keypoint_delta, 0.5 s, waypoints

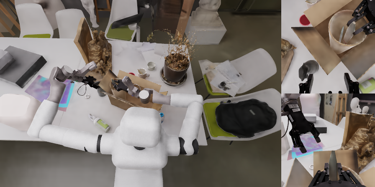R -179 889 593, -85 13 51, 51 -6 86, 18. L -312 899 594, 49 83 27, 48 1 -88, 70. Camera 1215, 1 87 49, 100 -1 0

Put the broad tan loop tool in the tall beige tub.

R503512503506500510487503479 L500500500503500496498500504
